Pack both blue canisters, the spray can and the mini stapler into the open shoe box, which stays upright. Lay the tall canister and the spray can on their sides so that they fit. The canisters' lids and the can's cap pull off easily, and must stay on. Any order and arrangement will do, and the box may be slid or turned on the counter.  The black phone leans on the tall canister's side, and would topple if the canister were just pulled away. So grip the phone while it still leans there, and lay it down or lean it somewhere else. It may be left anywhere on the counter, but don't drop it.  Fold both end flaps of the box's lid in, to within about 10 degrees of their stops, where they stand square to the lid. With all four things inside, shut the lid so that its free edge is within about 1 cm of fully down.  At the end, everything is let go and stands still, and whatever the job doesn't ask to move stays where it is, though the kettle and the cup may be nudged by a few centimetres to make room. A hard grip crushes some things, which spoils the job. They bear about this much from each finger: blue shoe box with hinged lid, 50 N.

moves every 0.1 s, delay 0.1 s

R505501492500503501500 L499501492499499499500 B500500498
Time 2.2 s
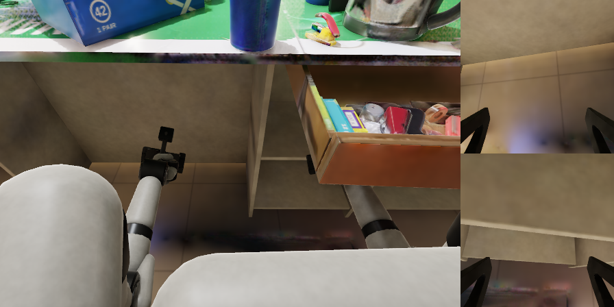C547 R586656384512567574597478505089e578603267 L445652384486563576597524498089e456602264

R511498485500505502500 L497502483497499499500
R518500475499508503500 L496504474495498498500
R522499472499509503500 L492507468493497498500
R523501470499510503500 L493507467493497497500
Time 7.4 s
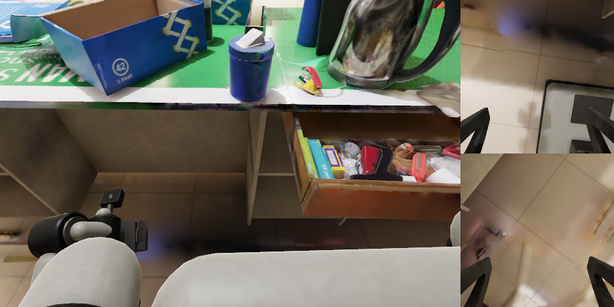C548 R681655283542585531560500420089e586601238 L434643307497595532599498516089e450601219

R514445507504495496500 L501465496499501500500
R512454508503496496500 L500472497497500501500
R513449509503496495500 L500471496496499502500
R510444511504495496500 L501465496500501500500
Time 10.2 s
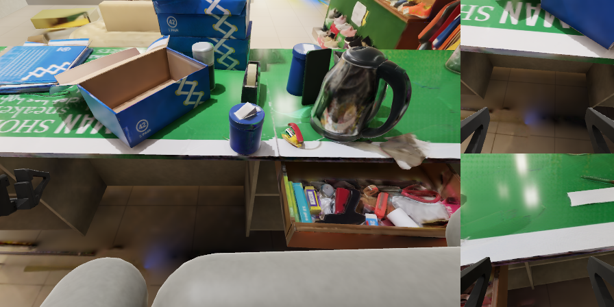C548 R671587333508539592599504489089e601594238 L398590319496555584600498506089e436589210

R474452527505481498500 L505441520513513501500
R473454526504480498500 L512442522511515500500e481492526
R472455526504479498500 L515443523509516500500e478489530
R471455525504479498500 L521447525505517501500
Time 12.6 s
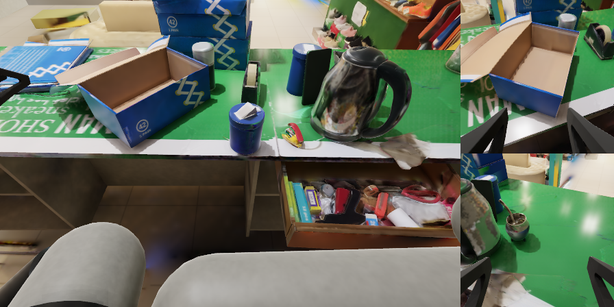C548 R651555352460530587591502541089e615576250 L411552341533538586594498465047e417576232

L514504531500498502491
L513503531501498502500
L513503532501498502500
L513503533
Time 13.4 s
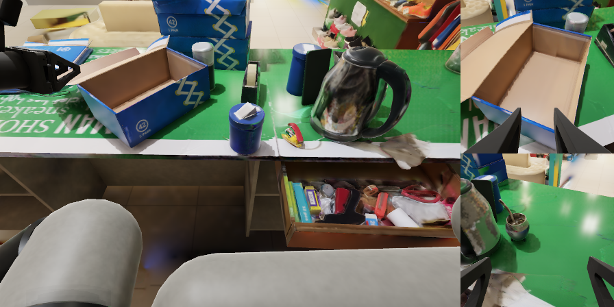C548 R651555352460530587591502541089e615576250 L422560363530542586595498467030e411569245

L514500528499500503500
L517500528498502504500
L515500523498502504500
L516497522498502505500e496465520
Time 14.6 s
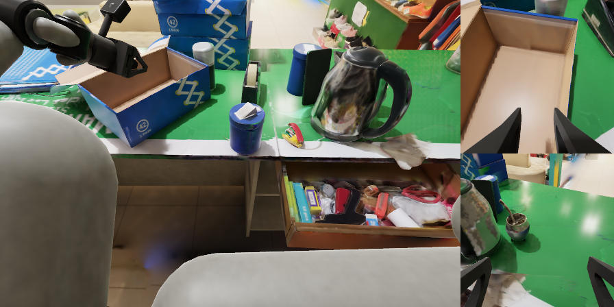C548 R651555352460530587591502541089e615576250 L447571387537565567587502450030e413544273

L526496510496507503500
L519498510496506503500
L517499508496505503500
L516498507497504502500
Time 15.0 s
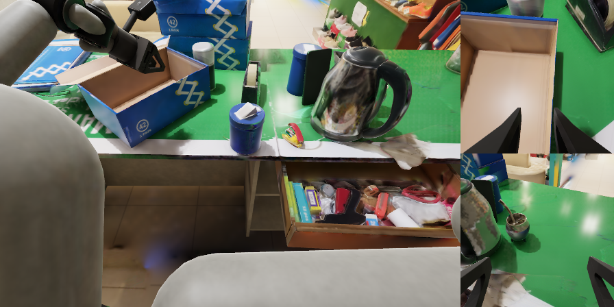C548 R651555352460530587591502541089e615576250 L456573391540571557581501441030e418543282

L512497506498503502500
L507498504498502502500
L506498503498502502500
L505498504
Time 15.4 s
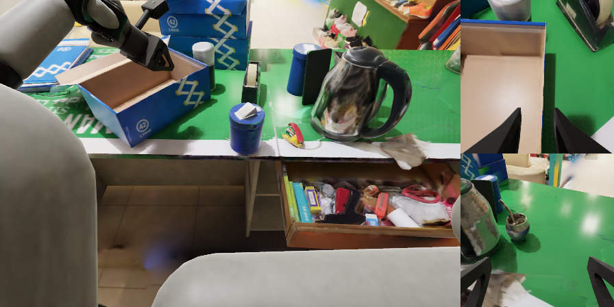C548 R651555352460530587591502541089e615576250 L461573392541575552578500438030e422541287

L506499504499502501500
L506500503498502502500
L505499503
L504496503
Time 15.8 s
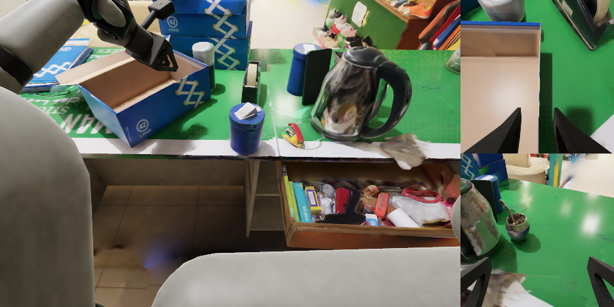C548 R651555352460530587591502541089e615576250 L464574393542576549576500436030e424540289

L500498502
L498499501
L498499500
L498499501
L498499501
L498499501
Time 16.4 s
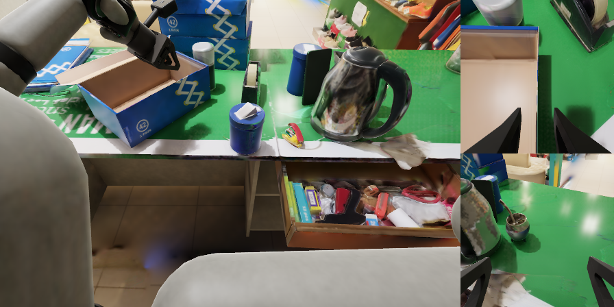C548 R651555352460530587591502541089e615576250 L464574394542577549576500435030e425540289

hold
hold
L500504502500501500495
L502509503500501500495
L505518504499501499493
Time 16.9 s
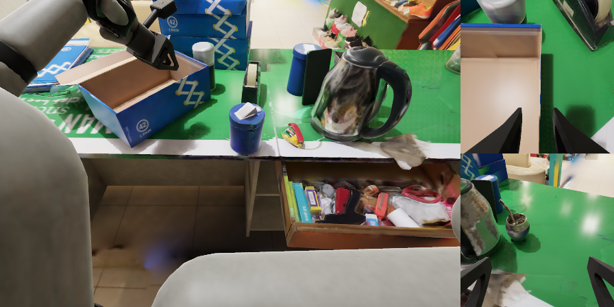C548 R651555352460530587591502541089e615576250 L464575394540577549577501436026e425541290

L507520506500501499493
L505522504500500499494
L504519502
L502515503
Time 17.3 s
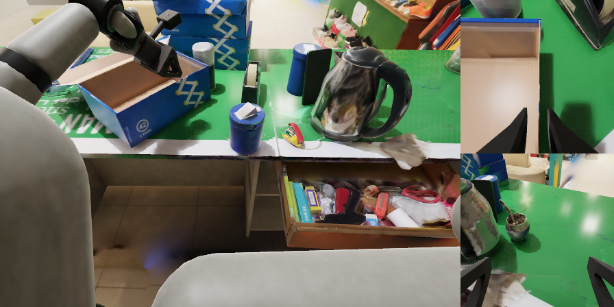C548 R651555352460530587591502541089e615576250 L466581396542577549576500435019e426544291

L501512503
L501511501
L501509501
L501507502
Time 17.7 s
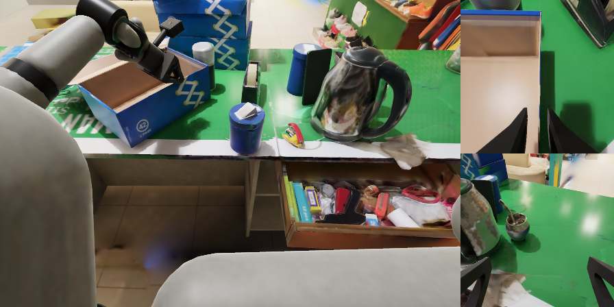C548 R651555352460530587591502541089e615576250 L466585396542577549576500435019e427546291

L501508502
L501508501
L501509501
L500506501500500500495
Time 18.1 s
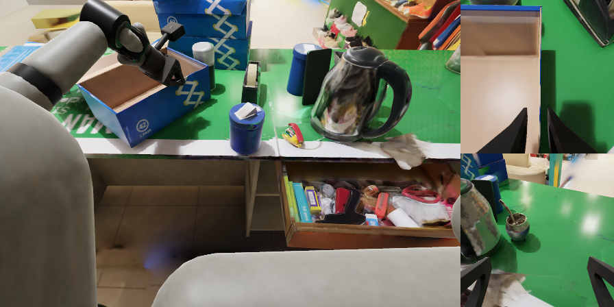C548 R651555352460530587591502541089e615576250 L466588397542577549576500435019e427547291

L500503501500500500495
L500501501500501500493
L501500500500501500494
L502500500500500500495
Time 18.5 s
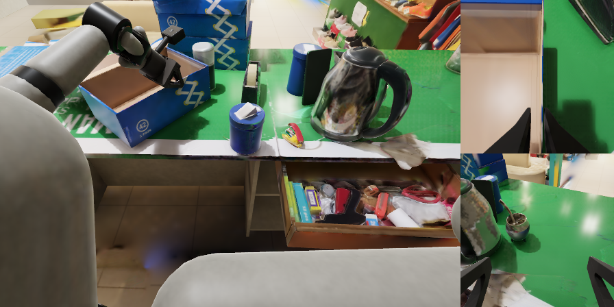C548 R651555352460530587591502541089e615576250 L466589397541577548576500435010e427548292

hold
hold
hold
hold
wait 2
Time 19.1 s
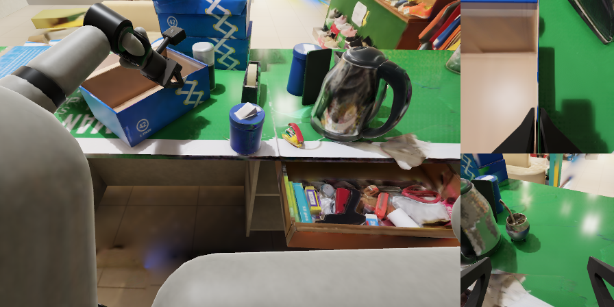C548 R651555352460530587591502541089e615576250 L466590397541577548576500435005e428548292

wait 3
L499500500500500500495
L500500500500500500495
hold
hold
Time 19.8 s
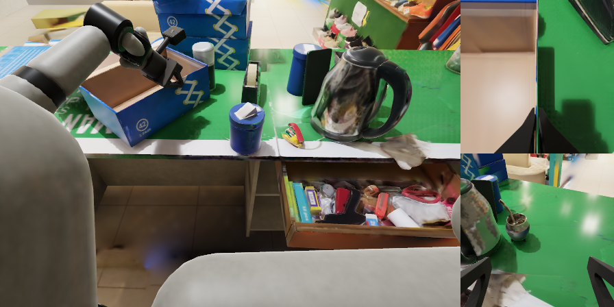C548 R651555352460530587591502541089e615576250 L466590397541577548576500435003e427548292

hold
L499499499501500499506
L499499498
L498499495
L493500493
L490500496500496499500
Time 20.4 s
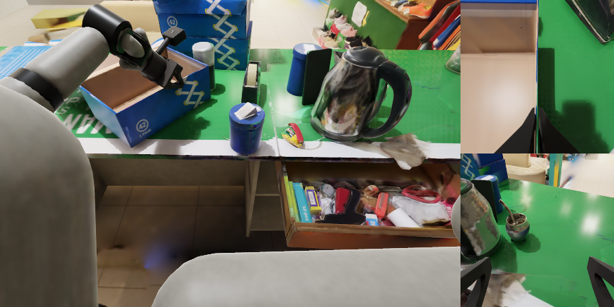C548 R651555352460530587591502541089e615576250 L467590396542577549576500435003e427548291

L488501501500492500500
L490501504500489500500
L493500506500489500500
L496500507500489500500
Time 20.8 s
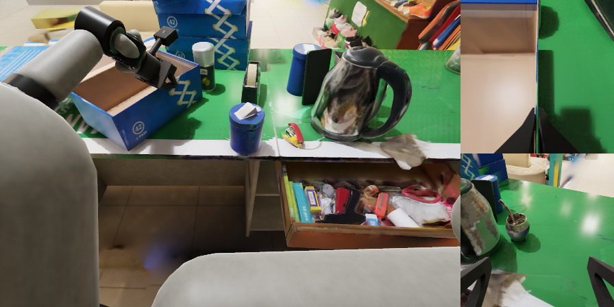C548 R651555352460530587591502541089e615576250 L461590397535576554583501444003e426550290

L497499508500489499500
L494499509500489499500
L493499510500489499500
L494500511500489500500
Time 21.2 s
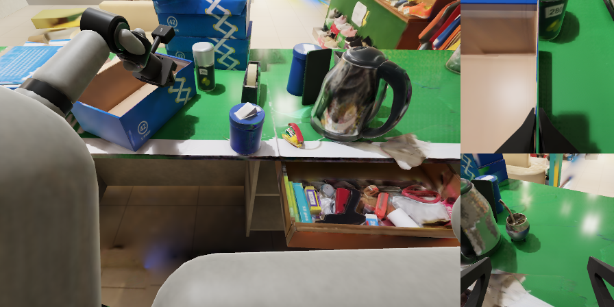C548 R651555352460530587591502541089e615576250 L459589400525576560592501460003e430555293

L495500510499489500500
L498499506499493499500
L498499505500495499500
L497499506500495499500
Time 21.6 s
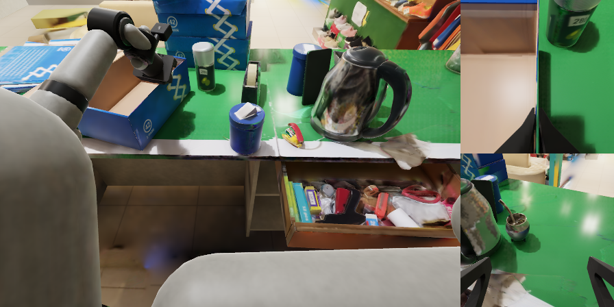C548 R651555352460530587591502541089e615576250 L457589403519576562595501470003e433557296

L496500506500494499500
L497499505500495499500
L497499505500495500500
L497499505500495500500
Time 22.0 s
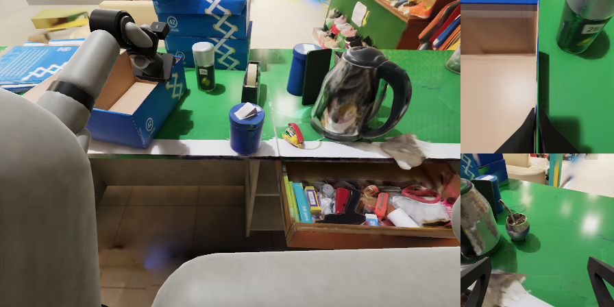C548 R651555352460530587591502541089e615576250 L455590406514576564598501478003e436558297

L499500503
hold
hold
hold
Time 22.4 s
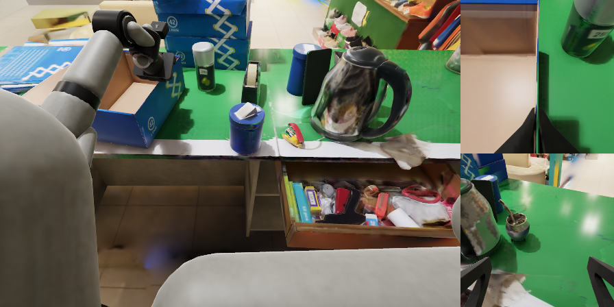C548 R651555352460530587591502541089e615576250 L455590407512576564598501480003e437559298

L499500500499500499527
L500500500499500500527
L500500499500500500518
L502497500
L501498501
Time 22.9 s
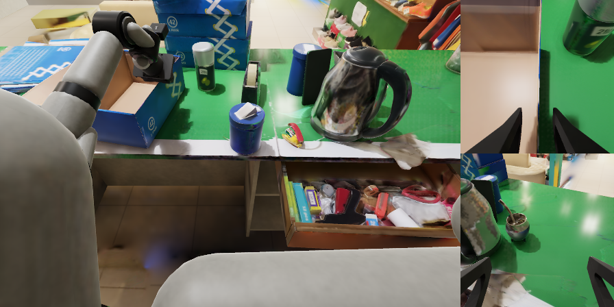C548 R651555352460530587591502541089e615576250 L455590407512576564598500481028e437559298

L500498501
L500499500
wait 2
L499487498
L499474496
L498462492502501500500
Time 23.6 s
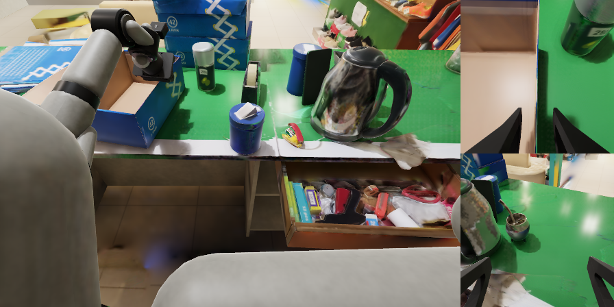C548 R651555352460530587591502541089e615576250 L455588406513577563598499481029e437559298

L496455488504502499500
L489459477508503499540
L485465468512504498540
L483475461513505497537e471528463
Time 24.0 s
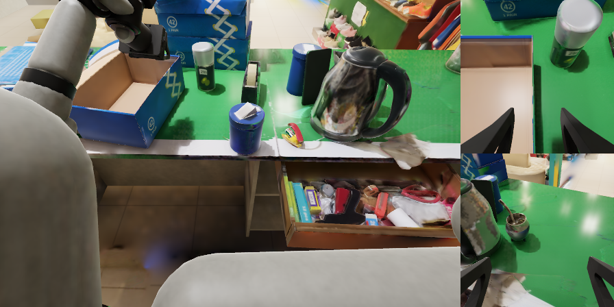C548 R651555352460530587591502541089e615576250 L455568400518568571597499476052e432558294

L481482459512505497518e473527459
L489488468508505497508
L494494478505504498500
L499498490503502499500
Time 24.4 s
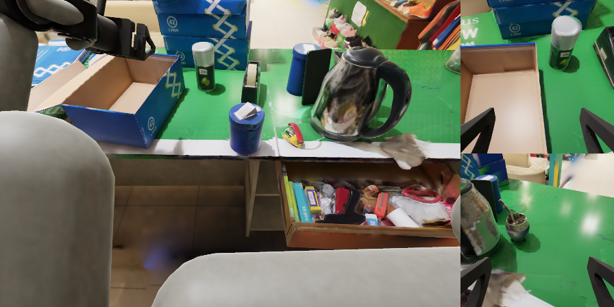C548 R651555352460530587591502541089e615576250 L447558386525555580596500471079e422567281

L501502496
L502502500
L502501500
L502501500
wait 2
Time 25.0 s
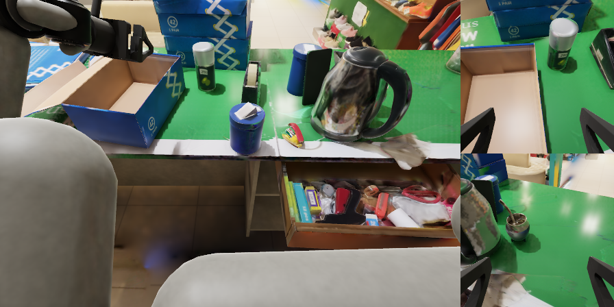C548 R651555352460530587591502541089e615576250 L447558384526553581595500470079e421568279

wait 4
B505498498
B509497496
B514495495
B517493494
B518492494
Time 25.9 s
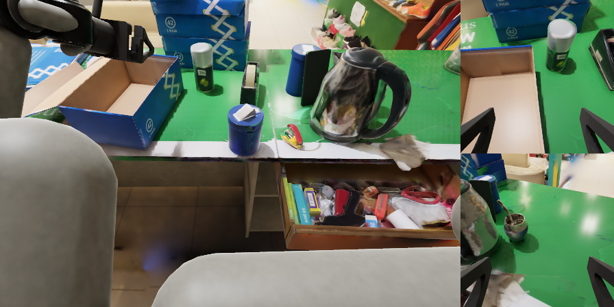C546 R649551353460530587591502541089e614573251 L446555385526553581595500470079e420565279

B518492494
B518492494
B518492494
B518492495
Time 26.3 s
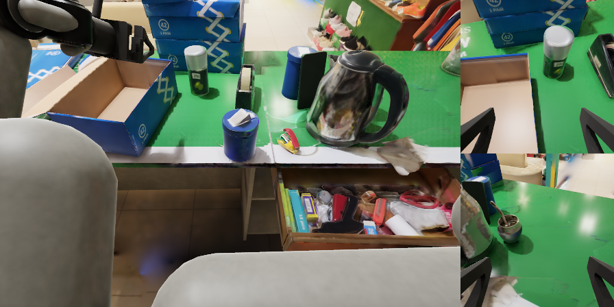C547 R652554354459530586591502542089e618575251 L449558384525553581596500471079e424568277

B518492495
B518492494
B518492494
B518492494
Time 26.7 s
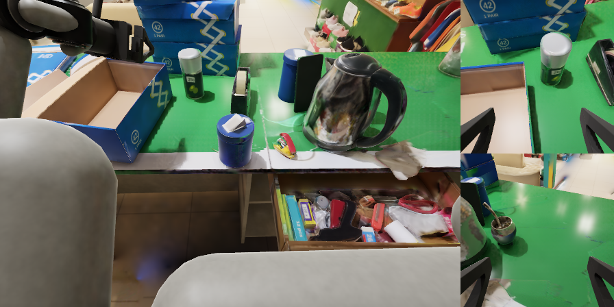C548 R651551349460530587591502542089e616572247 L447554381526553581595500470079e421564274

B518492494
B518492494
B518492494
B518492495
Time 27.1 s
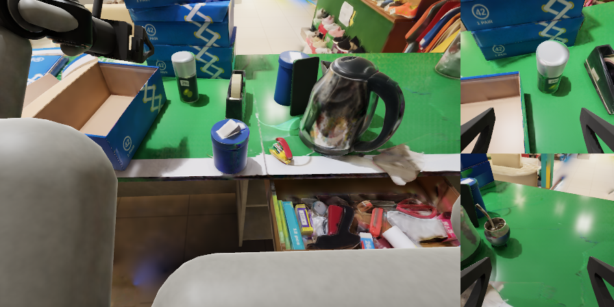C549 R651554351459530586591502542089e617575249 L448558382525553581595500470079e422568275

B518492494
B518492494
B518492494
B518492494
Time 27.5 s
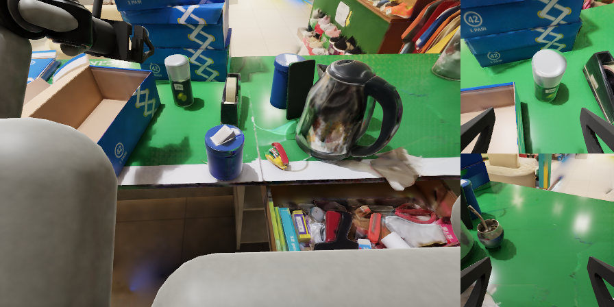C548 R650553350461530587591502541089e615574249 L447556384527553580595500469079e420566278

B518492494
B518492494
B518492495
B517492494
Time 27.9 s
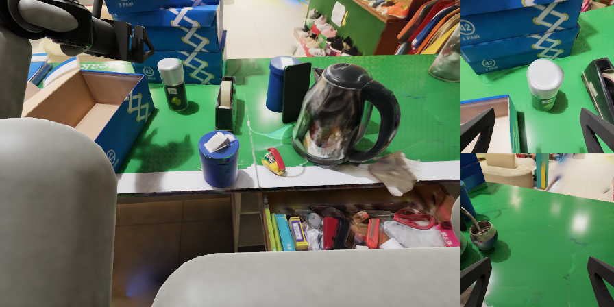C548 R651553353460530586591502542089e617574251 L448557385526553581595500470079e422567278

B517492494
B518492494
B518492494
B518492495
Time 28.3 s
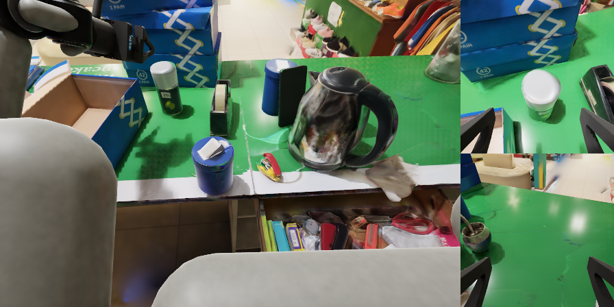C548 R654552356459530586591502542089e620573254 L451556386525553581596500471079e426566280

B518492495
B518492494
B518492494
B518492494
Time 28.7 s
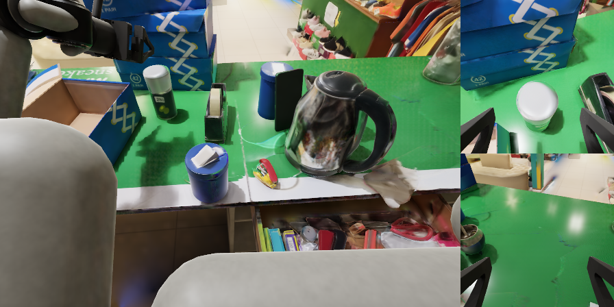C548 R651558354460530587591502541089e616579252 L448561386526553581595500470079e422571280

B513493496
B509495498
B504497499
hold
